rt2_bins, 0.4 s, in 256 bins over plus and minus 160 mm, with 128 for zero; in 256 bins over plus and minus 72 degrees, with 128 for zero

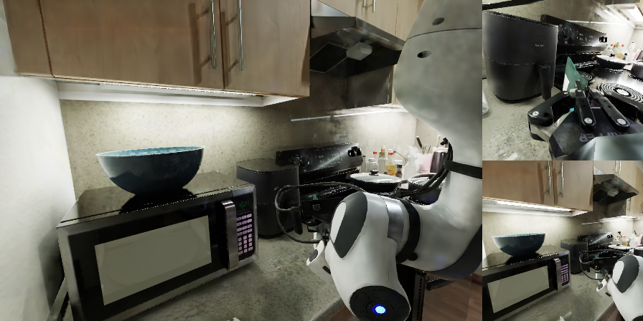R 492 -68 186, 67 -74 -6, -73 -67 13, 7. Camera 176 458 446, 81 -57 -14, -58 -82 -4

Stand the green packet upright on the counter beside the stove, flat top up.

0 128 128 125 128 128 128 124
